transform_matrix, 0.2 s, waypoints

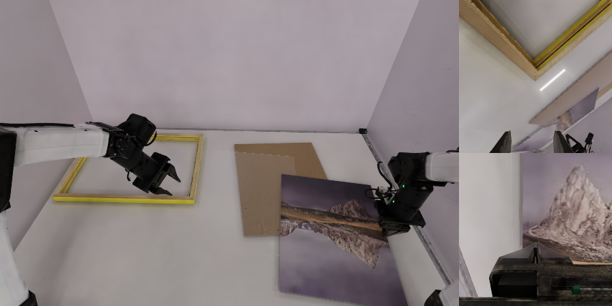R 266 -421 42, 1 0 -100, 9 100 0, 0. L 357 161 110, 18 -51 -84, 75 -48 46, 39. Camera -168 3 688, 76 0 -65, 1 -100 1
right matrix: -0.996 0.093 0.007 0.266 0.093 0.996 0.000 -0.421 -0.007 0.001 -1.000 0.042; gripper: 0.000
left matrix: 0.639 0.747 0.182 0.357 0.710 -0.482 -0.513 0.161 -0.295 0.458 -0.839 0.110; gripper: 0.039

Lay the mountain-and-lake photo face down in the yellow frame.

right matrix: -0.996 0.086 0.021 0.269 0.086 0.996 -0.006 -0.419 -0.021 -0.005 -1.000 0.040
left matrix: 0.770 0.612 0.182 0.354 0.565 -0.521 -0.640 0.110 -0.297 0.596 -0.747 0.112; gripper: 0.040
